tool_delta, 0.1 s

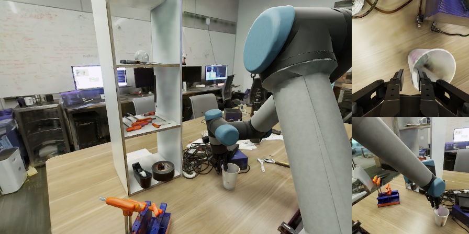R 223 494 733, 22 97 5, 93 -22 28, 24. Camera 613, 0 30 96, 100 1 0

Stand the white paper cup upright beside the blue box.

R500507442500501500501
